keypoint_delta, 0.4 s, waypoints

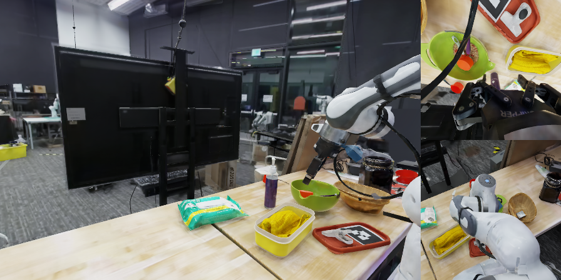R 370 273 736, -28 94 17, -60 -4 -80, 86. Camera 429, 1 18 98, 100 -3 0

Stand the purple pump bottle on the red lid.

R508492568374446519450455474
